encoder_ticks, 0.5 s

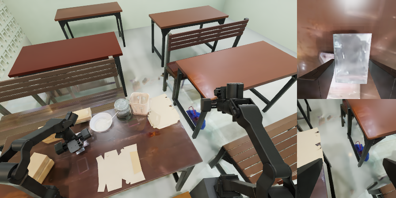R joints -1 70 74 -44 0 1, 354 -407 275, 76 -1 -65, -2 -100 -1, 86. L joints -7 97 61 -54 0 142, 282 363 40, 0 0 -100, -51 86 0, 46. Camera -111 -55 854, 67 -2 -75, -6 -100 -3
2032,2849,2885,1551,2043,2054,86,1963,3146,2741,1429,2052,3660,46

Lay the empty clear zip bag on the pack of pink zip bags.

2032,2849,2885,1551,2043,2054,86,2008,3261,2879,1410,2050,3711,44
